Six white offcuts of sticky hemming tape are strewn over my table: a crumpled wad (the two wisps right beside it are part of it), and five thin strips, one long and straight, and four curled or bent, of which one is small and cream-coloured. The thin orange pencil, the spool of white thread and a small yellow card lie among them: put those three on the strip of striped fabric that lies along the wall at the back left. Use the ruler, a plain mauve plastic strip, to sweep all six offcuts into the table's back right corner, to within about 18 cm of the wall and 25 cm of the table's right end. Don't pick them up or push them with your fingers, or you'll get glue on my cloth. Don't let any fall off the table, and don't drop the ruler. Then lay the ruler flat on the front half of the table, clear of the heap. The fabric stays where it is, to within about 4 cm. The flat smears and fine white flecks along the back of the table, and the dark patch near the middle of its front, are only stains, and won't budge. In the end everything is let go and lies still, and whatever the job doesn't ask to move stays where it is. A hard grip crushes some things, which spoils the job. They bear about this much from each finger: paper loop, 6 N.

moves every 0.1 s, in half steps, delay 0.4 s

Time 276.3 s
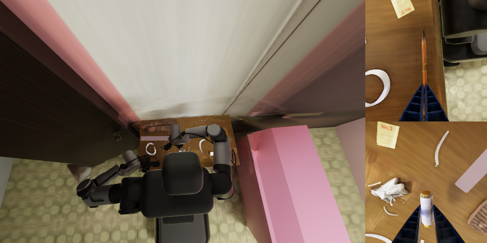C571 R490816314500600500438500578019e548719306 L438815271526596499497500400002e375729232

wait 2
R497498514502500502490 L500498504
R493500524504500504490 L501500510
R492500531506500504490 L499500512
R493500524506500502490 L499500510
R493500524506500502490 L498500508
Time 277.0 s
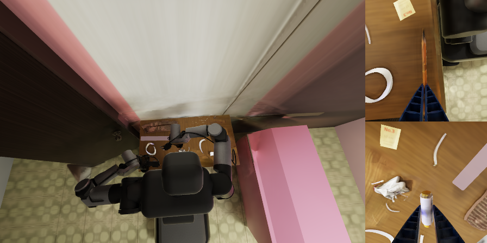C571 R489814315499600501438499578019e548718307 L438813272526597499497500400002e374727232

R492502527506500504490 L500500508
R492502531506500504490 L500502506e497492512
R494502528504500504490 L498502506e497490512
R492502529504500504490 L496500506
R492502529506500504490 L500500506
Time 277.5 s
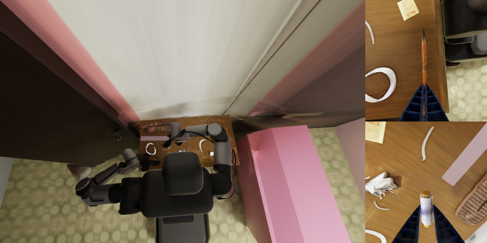C571 R488814321497600505438494578019e548718307 L438813274526597499497500400002e374728234

R492502527506500504490 L500500506
R492502527504498504490 L500502504
R492502529504498504490 L498502504
R492502527506500504490 L498502504502502500499
R492504527506500504490 L500502506
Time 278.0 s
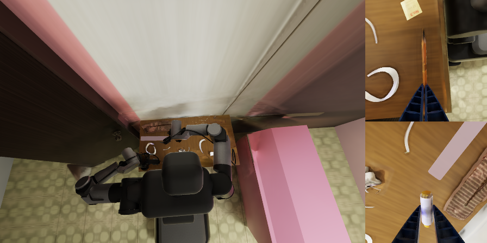C571 R486814329494599510438488578019e548718307 L438813275526597499497500400002e374727236

R494504526504500504490 L500500506
R494504526504500504490 L500500504e497492512
R492502527506500504490 L498500504e497492512
R493502516 L498502504
R495504516502500502490 L500502504
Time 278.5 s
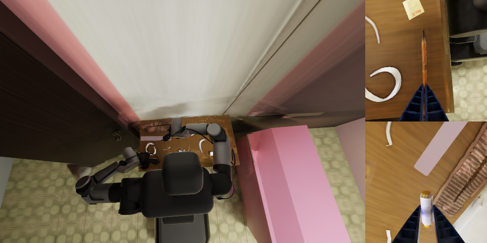C571 R485814337491598515438483577019e547718307 L438813277526597500496501400002e374727236

R493504522504500504490 L500502504
R492504527504500504490 L500500506
R492504527504500502490 L500500506
R492502527506500504490 L500502506
R492502527506500504490e498516496 L498502504
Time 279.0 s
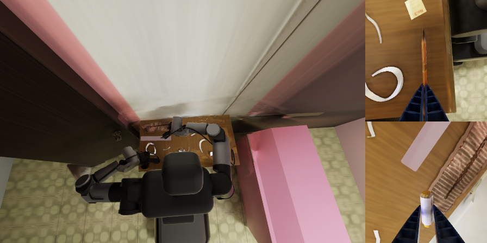C571 R483814343489597519439478576019e546719306 L437813278526597500496501400002e374726238

R494504526504500504490e496516494 L498502504
R495506514
R495514510502500502490 L500500504
R495522510 L500500506
R497528510502500502490 L500502508e499494512
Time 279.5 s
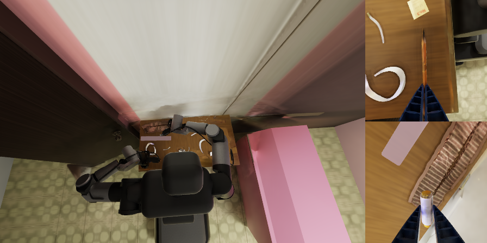C571 R482815350486596524440473575019e544721306 L437814279526597500496501400002e374727239

R499530510 L498502508e499494510
R499532510502500500490 L498500506
R498524506 L498500504
R498524500 L499500510
R498528498 L499500514
